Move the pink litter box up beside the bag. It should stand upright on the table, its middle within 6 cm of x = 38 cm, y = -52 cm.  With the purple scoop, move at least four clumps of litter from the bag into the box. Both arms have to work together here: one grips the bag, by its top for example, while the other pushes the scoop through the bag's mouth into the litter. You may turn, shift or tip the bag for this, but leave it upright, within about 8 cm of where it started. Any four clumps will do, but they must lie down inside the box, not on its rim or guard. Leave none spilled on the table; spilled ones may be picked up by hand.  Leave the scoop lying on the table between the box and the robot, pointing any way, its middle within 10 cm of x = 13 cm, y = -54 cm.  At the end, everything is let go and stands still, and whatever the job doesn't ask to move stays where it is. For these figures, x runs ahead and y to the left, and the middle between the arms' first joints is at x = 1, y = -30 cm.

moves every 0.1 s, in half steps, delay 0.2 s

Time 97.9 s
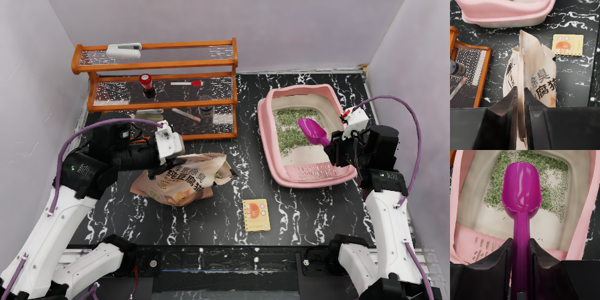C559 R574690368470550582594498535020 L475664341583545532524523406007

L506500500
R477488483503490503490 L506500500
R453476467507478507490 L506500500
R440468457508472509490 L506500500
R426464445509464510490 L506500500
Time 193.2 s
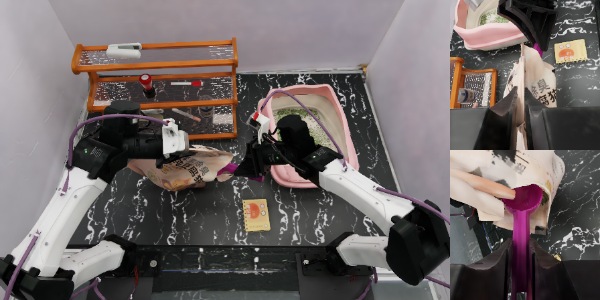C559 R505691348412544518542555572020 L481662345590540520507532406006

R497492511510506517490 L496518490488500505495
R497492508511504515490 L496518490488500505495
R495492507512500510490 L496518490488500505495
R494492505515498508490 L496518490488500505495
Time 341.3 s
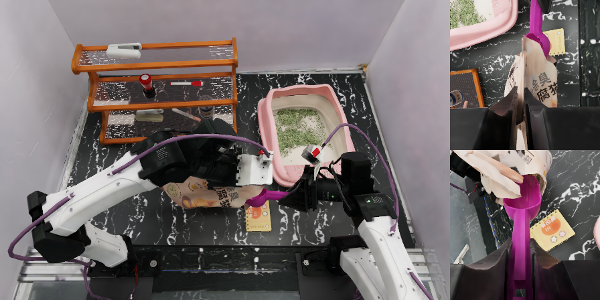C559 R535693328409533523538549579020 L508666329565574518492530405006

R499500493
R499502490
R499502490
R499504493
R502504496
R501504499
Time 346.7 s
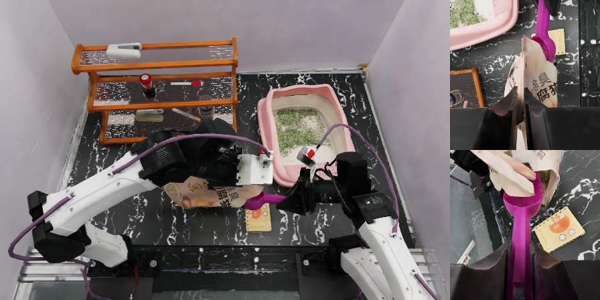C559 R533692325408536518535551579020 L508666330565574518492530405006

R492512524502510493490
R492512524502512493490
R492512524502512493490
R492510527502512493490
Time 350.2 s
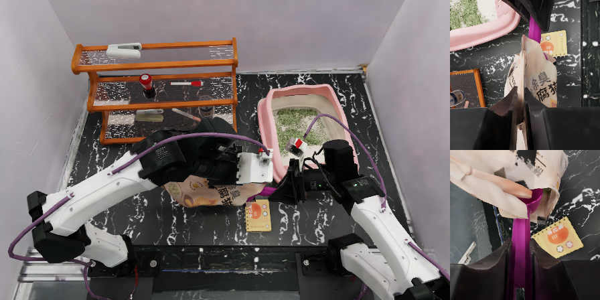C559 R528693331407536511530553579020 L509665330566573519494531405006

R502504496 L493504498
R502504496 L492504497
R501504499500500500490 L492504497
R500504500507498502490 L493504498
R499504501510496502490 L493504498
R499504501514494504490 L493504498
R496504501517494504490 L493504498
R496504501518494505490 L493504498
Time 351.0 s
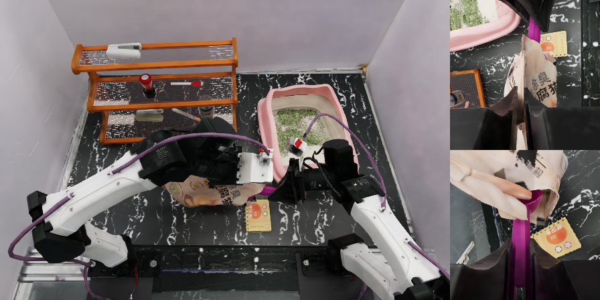C559 R528693331407536512530552580020 L509665330566573519494531405006

R496506498518492505490 L493504498
R496506498517492506490 L493504498
R494506497517492506490 L493504498
R495508494514492506490 L493504498
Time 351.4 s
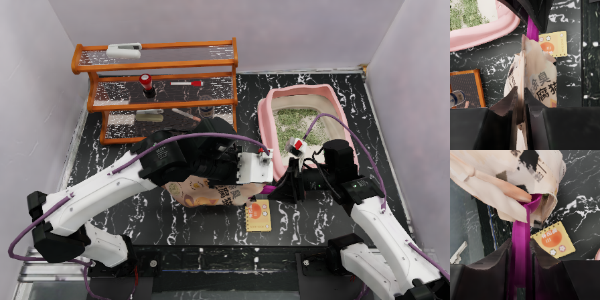C559 R528693332407535513529546584020 L509665330566573519494531405006

R496506493511492506490 L494504497
R496504493508494506490 L494504497
R496504493505494506490 L494504497
R496504493504494504490 L494504497
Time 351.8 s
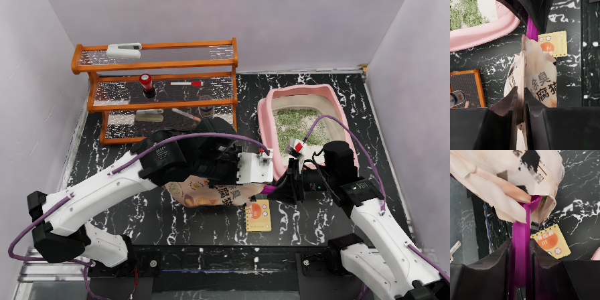C559 R527693332407534513527542587020 L509665330566573519494531405006

R496504493503494506490 L494502497
R496502493501496504490 L494502497
R499502493 L494504497
R499500493 L494502497
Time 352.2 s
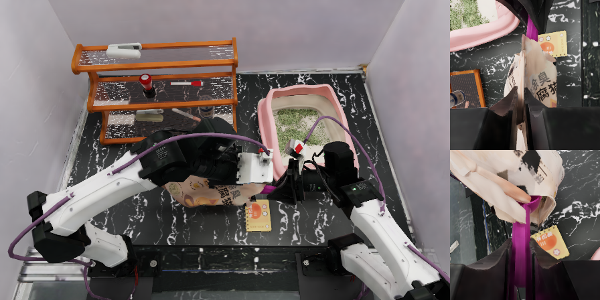C559 R527694332406532513526540588020 L509665330566573519493531405006

R500500494 L496502498
L494502500
L494502500
L497502500
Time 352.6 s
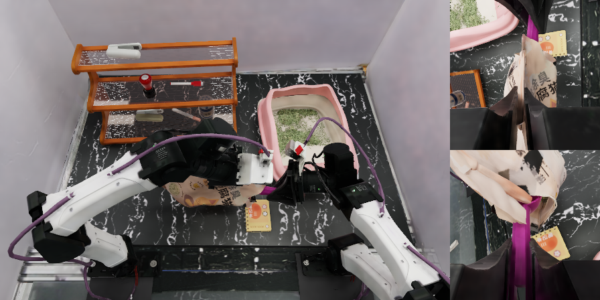C559 R527694332406531512525539589020 L508665330566573519493531405006

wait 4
R497500503500500500490
R494502505506500500490
R493502507507500502490
R491504508510500502490
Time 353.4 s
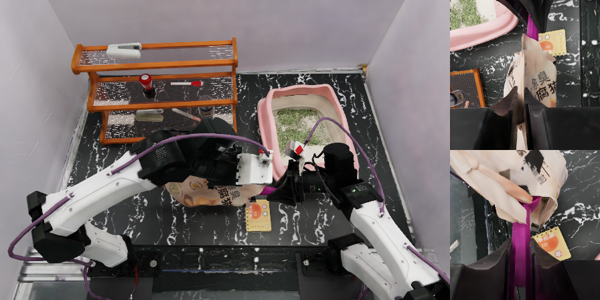C559 R527694331406531512524540589020 L508665330565573519493531405006

R490502509511502501490
R488502511511502501490
R490504512510504499490
R492506515510504499490
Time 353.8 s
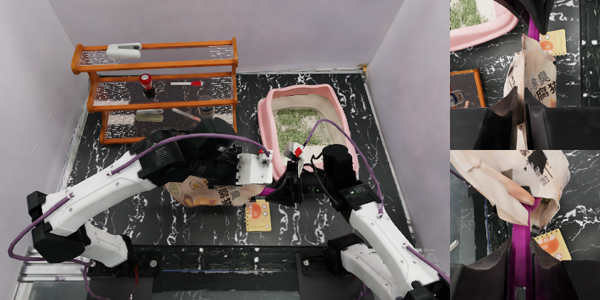C559 R526694331405529511522538590020 L508665330565573519493531405006

R495508515509506498490
R498506515507506496490
R499506514506508497490
R501506516504508496490
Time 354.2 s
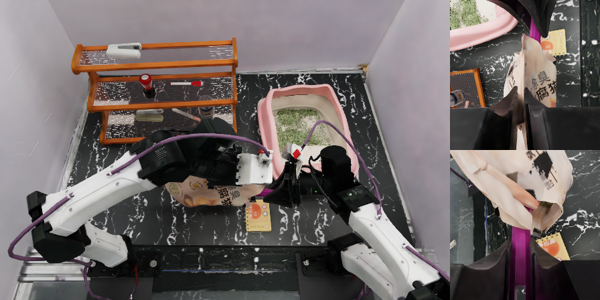C559 R524694330404528510520536591020 L508665330565573519493531405006

R501506516504508496490
R502506514504508496490
R502504511503506497490
R501504510502506496490
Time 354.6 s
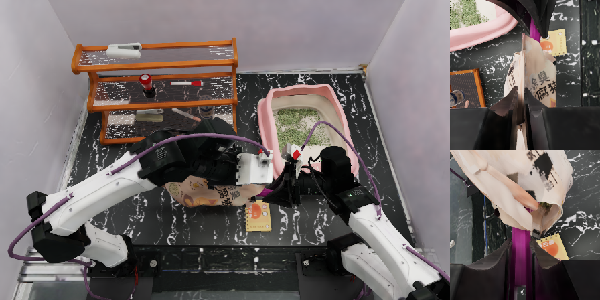C559 R524694331404527511520535592020 L508665330565573519493531405006

R501504507
R501504504
R501502504
R503500503
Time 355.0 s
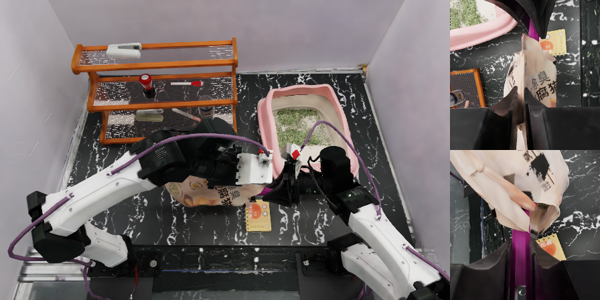C559 R524695331405528512522534592020 L508665330565573519493531405006

R503502503
R503502503
R503502503
R503502503
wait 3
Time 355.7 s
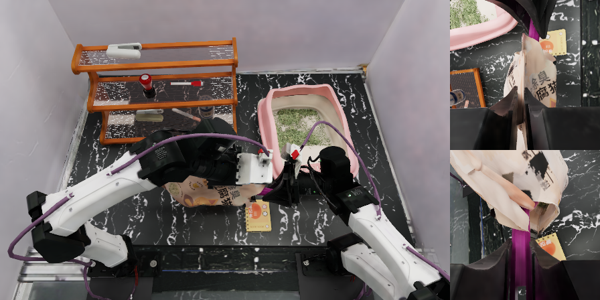C559 R524695332405529513522534591020 L508665330565573519493531405006

hold
hold
hold
hold
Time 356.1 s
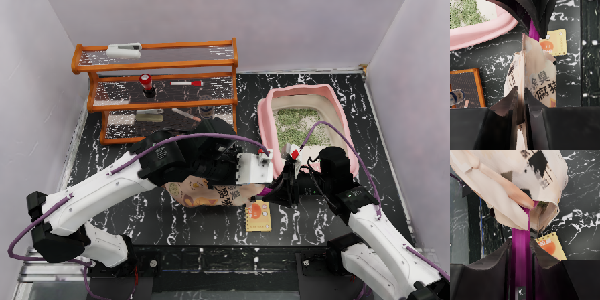C559 R524695332405529513523534591020 L508665330565573519493531405006

R503496492503496500490
R509494483504492499490
R514492479506490497490
R515486475508488500490
R518484475510488502490
R518482475514488504490
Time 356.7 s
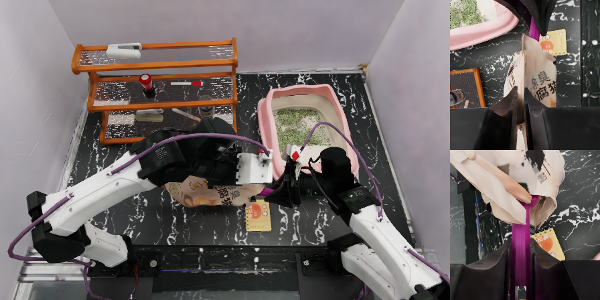C559 R526696332407533515526532591020 L508665330565573519493531405006

R518480475514490504490
R517480474514488506490
R517480471512490508490
R519482467512492510490
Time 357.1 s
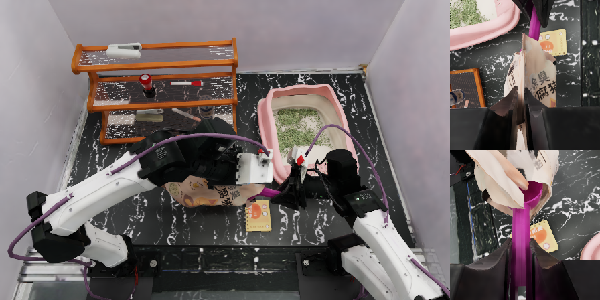C559 R530697331408536519529525592020 L508665330565573519493531405006

R516484464512492513490
R512488465511492515490
R509496468508490515490
R503498473504488513490
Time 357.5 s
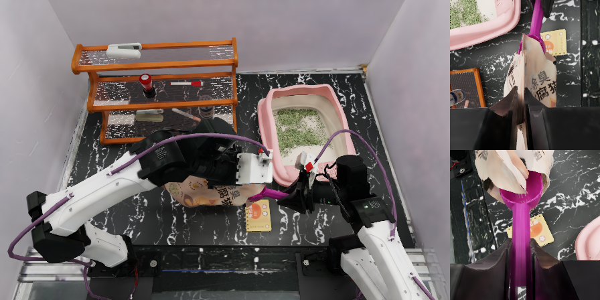C559 R535696329409534525532518593020 L508665330565573519493531405006

R503500476502490511490
R504498478505492512490
R505496476506494513490
R504496480506494513490
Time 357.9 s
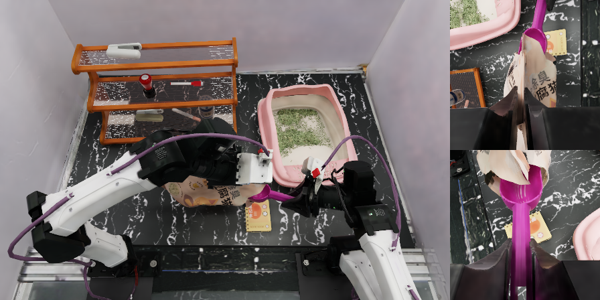C559 R538696328410533528534516593020 L508665330565573519493531405006

R498494483506492513490
R494494487505490512490
R491492487505490512490
R489492488502490511490
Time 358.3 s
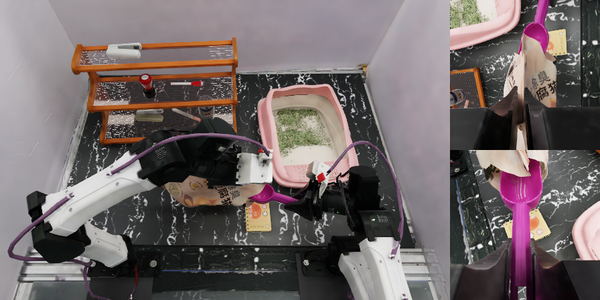C559 R540696327410531531536514592020 L508665330565573519493531405006

R489492488502490511490
R489492488502488511490
R489492488501490510490
R489488488501490510490
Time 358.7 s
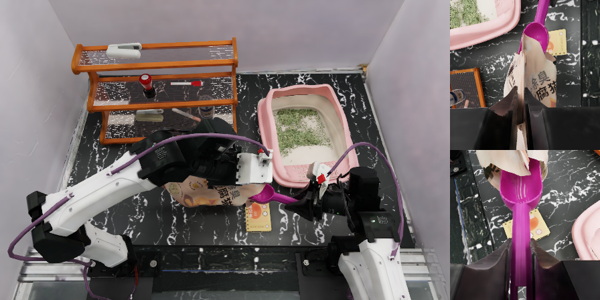C559 R540697327410531531536513592020 L508665330565573519493531405006

R489490488502490509490
R492492488501492507490
R495496491498494504490
R497498494
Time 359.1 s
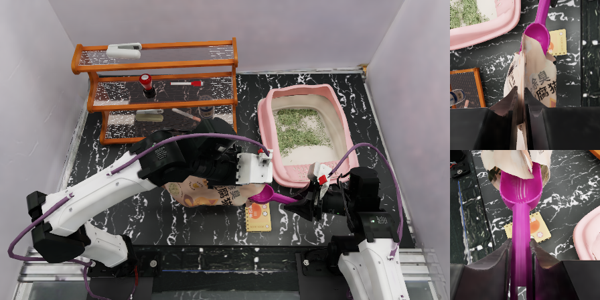C559 R539696326408528529533513593020 L508665330565573519493531405006

hold
hold
hold
hold
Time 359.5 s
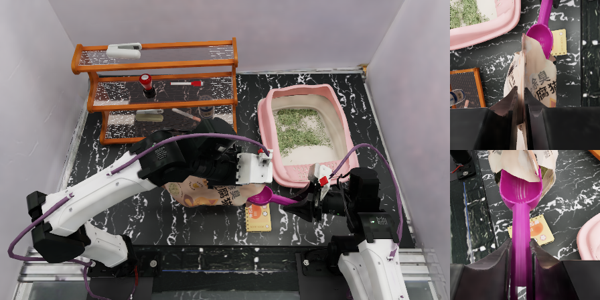C559 R538695325407526527531513594020 L508665330565573519493531405006

R506504500499502499490 L496502501497500500495
R508508500501504499490 L490502501497498497495
R514506501 L483500502495498494495
R514504498504502496490 L474500504492496491495
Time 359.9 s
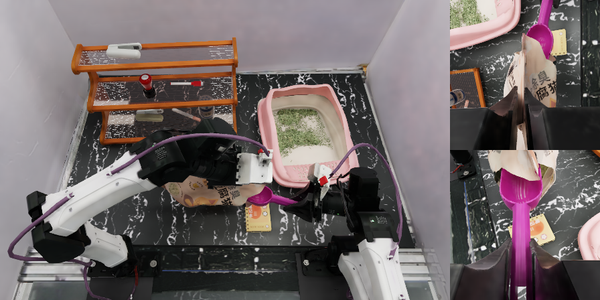C559 R539696325407526527531514594020 L508665330565573519493531405006

R514498495503498494490 L469500507491494487495
R516490494503494492490 L466500507491492487495
R516478497505492490490 L464502505488492487495
R516478494505492490490 L466506504488492487495
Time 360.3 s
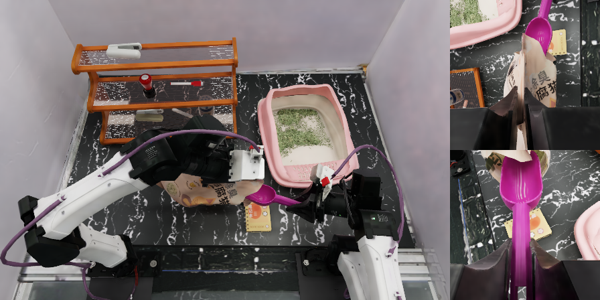C559 R541697326409529529534514593020 L505664331568571519495530405006

R513478485503494489490 L469508504488494487495
R515476478502498490490 L469510501486494488495
R518472475498504489490 L470512500486494488495
R521472473494508487490 L470514500485496487495
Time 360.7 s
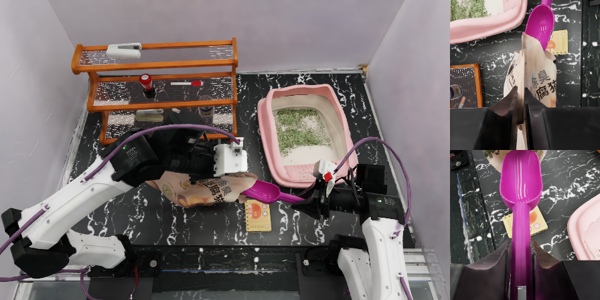C559 R544694326410533528534512593020 L498662333573565520501528404006

R520474471492510485490 L472516499485496487495
R521476470491512484490 L472518499484496488495
R522478474491514484490 L479518498485496489495
R522478480492516483490 L483520496486496491495
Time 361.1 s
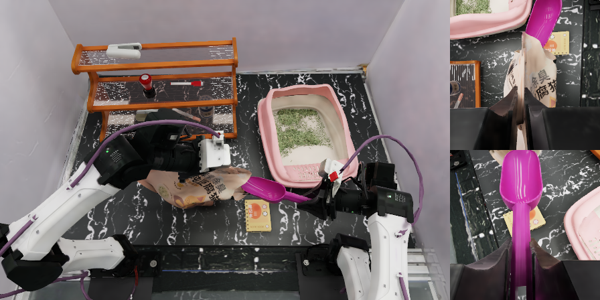C559 R547689325413537532538511592020 L493662334577561521506526404006

R522478485494518484490 L485520495486496494495
R520478490495518483490 L487520495486496494495
R517482504500520492490 L489520497486496494495
R512486516501520499490 L490520495487494495495
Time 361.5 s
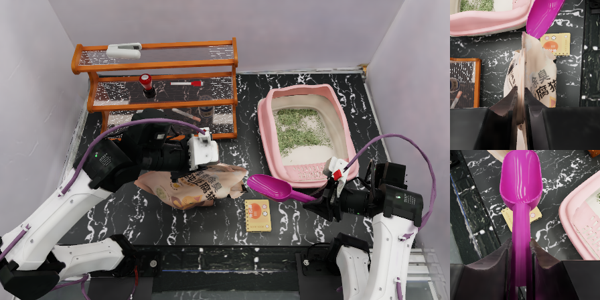C559 R550685324418542539546509588020 L489662335579557523510525404006

R508498539505522512490 L493522495487494498495
R504504558508520520490 L497522497487494498495
R495512566511518527490 L500522497486492499495
R485504567515512532490 L500522497486492499495
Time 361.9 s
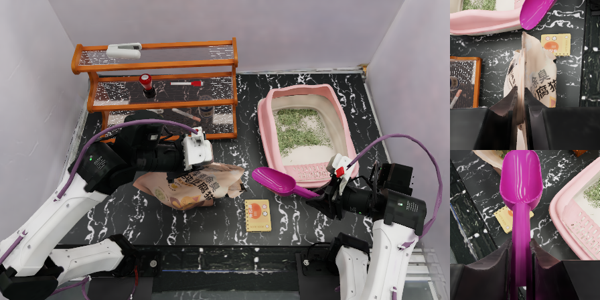C559 R552684326422541547554507584020 L487662335580555524512525404006

R477494561524506532490 L500522497487492501495
R475484553527502530490 L501522499487492501495
R478478544526502522490 L501522499487494501495
R480476534523500517490 L501522499487494501495
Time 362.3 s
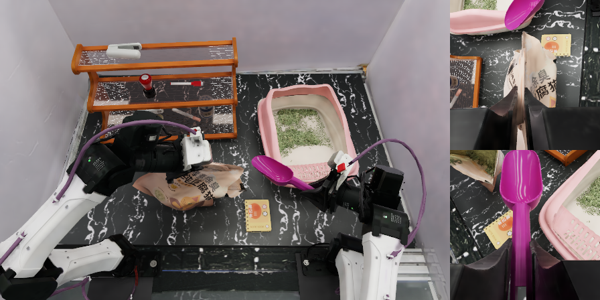C559 R550689334421529553558511581020 L487662335580554525513525404006

R483476529521500514490 L503520497487496501495
R487486525518502511490 L504520496487496501495
R492492524515504508490 L504520496487496501495
R492492524517504506490 L504520496487496501495
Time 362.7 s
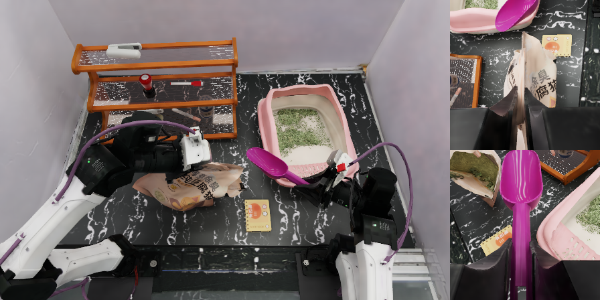C559 R547689338417517553555511583020 L487662335580554526514524404006

R493494525517506506490 L503520497489496502495
R496494522514508504490 L503520497489496502495
R501490518511510503490 L503520497489498502495
R505484517511510501490 L502518496490498501495
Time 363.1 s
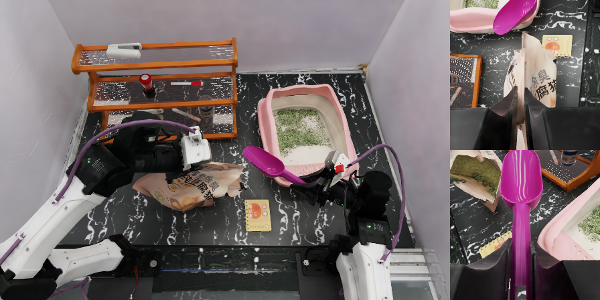C559 R544690339415512552553510584020 L487662335580554526515524404006

R505488514508510500490 L500516494490498501495
R506494513506510500490 L502516493490498501495
R506496513506510500490 L503516494490498501495
R504498510504508499490 L503516494490500501495
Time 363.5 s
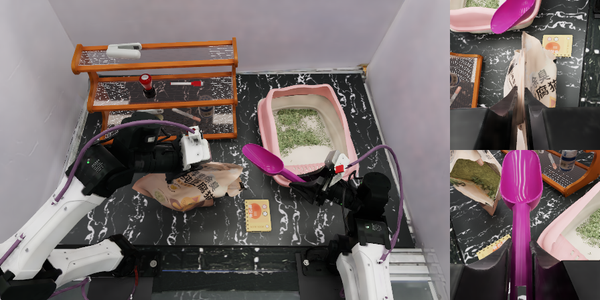C559 R544689340415510552553508584020 L487662335580554527516524404006

R504498507 L503516494490500501495
R501498504 L503516494490500501495
L502516493490500501495
L502516493490500501495
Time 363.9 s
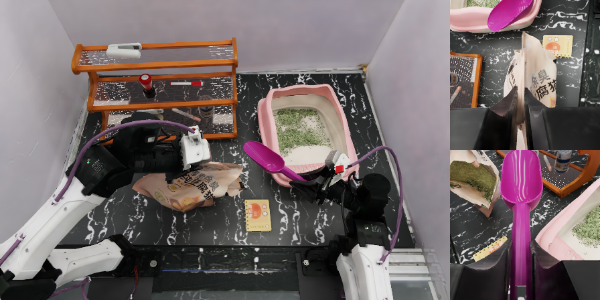C559 R544689341417509555556506583020 L486662335580553527516524404006

L502516493490500501495
L503516492490500501495
L505516493490500501495
R510504475489496488490 L505516493490500501495
R522510450477492478490 L503516494490500501495
R529500433470494470490 L502516493490500501495
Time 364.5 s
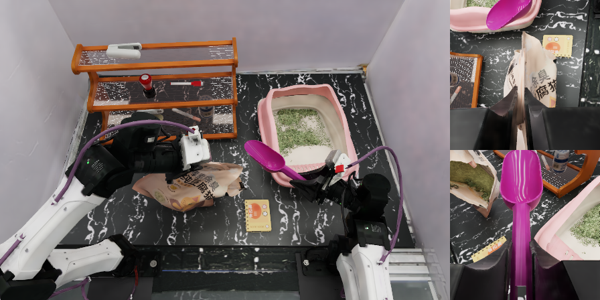C559 R545689342418509556556506582020 L486662335580553527516524404006

R529500425465494470490 L502516493490500501495
R518508419459490473490 L503516492490502501495
R512508418459488473490 L503516492490502501495
R506496424465488470490 L503516492489504502495
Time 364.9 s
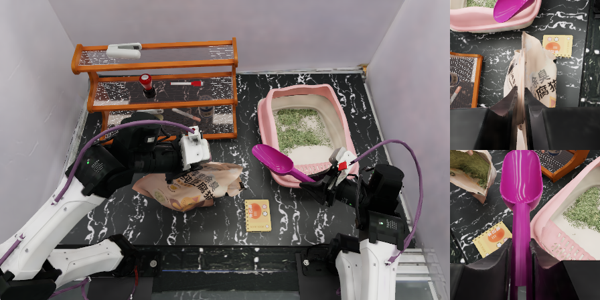C559 R551686337422526557560504580020 L486662335580553527516524404006

R506486430470488467490 L503518492489504502495
R503480438475488466490 L503518492490506504495
R500476446475490466490 L503518492490506504495
R490480463476490471490 L506518489491508505495
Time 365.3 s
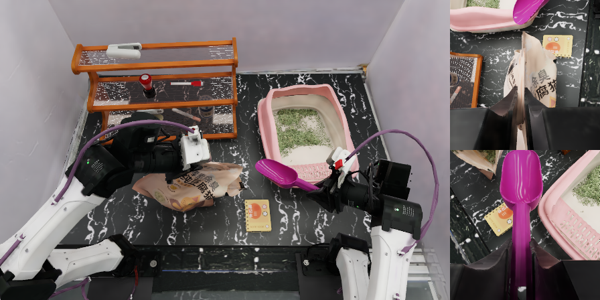C559 R553683329426545550558505581020 L486662335580553527516524404006

R484482477476492473490 L509518489491508508495
R479486489476494476490 L513518488492510510495
R479486503477498478490 L516518488494510511495
R475484514483500481490 L519520485495510513495
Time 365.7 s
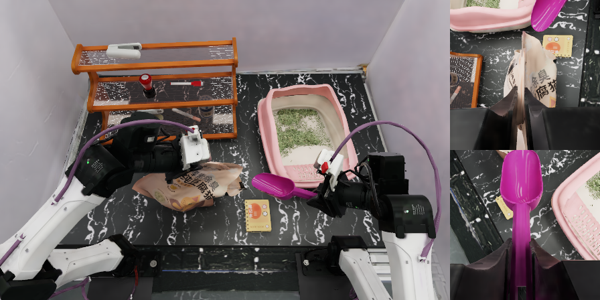C559 R550679323429560537548502588020 L486662336580553527516524404006

R472482517487500482490 L522520483496510517495
R477490513495506488490 L526522481498508521495
R483500508500510494490 L532522482497508524495
R490510501504514499490 L536524481500508527495
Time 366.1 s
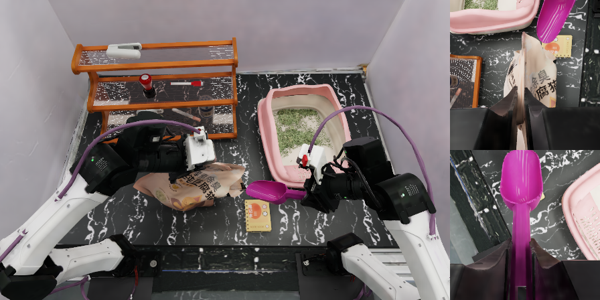C559 R545678322434571526542506590020 L489662335579555526514525404006

R490520498504516502490 L536524481500506527495
R490528495503514503490 L535524479501504528495
R490526495503514503490 L535526479501504528495
R492526500503514506490 L531526480500502527495
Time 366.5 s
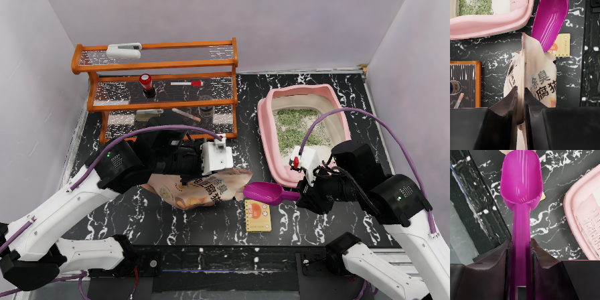C559 R543679321436572528544504590020 L496662333576561523507528404006

R493526501503514506490 L528524483500502527495
R496526501504514510490 L523524484500500524495
R496524501504512510490 L522528485500500527495
R494524503504510510490 L519530485500500524495
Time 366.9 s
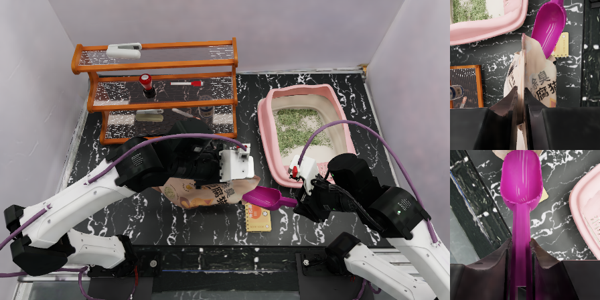C559 R542684319436570532548504588020 L503663331571567523501531405006

R494520503504508510490 L513528485500500524495
R494516503502508509490 L508526488499500523495
R494508505503506506490 L500524492499498520495
R494506505503504506490 L498522491498498518495
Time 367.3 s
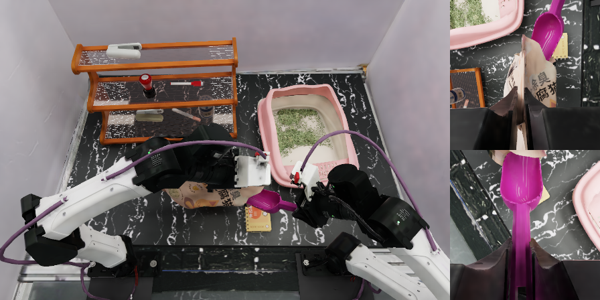C559 R543689318435567535551504586020 L508665329567571523497533406006

R496508504503504506490 L498522491499498517495
R496512501503502506490 L501522489498500518495
R497512500503502506490 L502522487498500518495
R496508501 L499522490498500518495
